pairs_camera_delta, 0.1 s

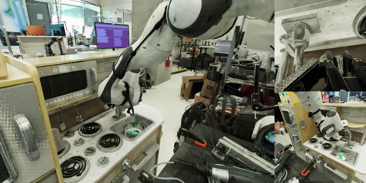R -160 94 856, -41 57 71, -76 22 -61, 22. Camera 529, 3 -93 -37

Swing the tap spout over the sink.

position x=+17 y=+1 z=-5 rotation rx=+0.3 ry=-10.1 rz=-4.1 grip=-22
